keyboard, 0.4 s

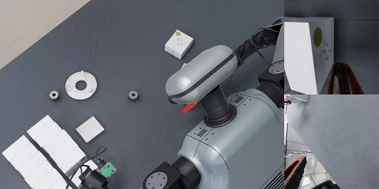R 169 1290 552, -64 59 -49, 23 76 61, 91. L -182 1309 257, -18 97 18, 68 25 -69, 0. Camera 1390, 0 90 43, 100 0 0

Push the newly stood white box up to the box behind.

L> a3 f23 w3
